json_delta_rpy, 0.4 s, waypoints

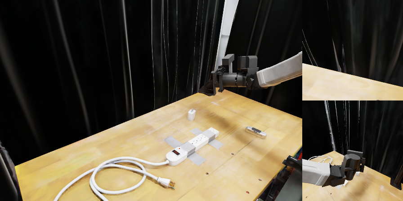R 625 -188 176, 93 29 -21, 30 -96 -1, 74. Camera 153 521 543, 68 -57 -47, -64 -77 1

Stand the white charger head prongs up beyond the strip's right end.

{"arm": {"position": {"x": 0.3, "y": -0.2, "z": -3.3}, "rotation": {"roll": 0.2, "pitch": 0.4, "yaw": -0.1}}}
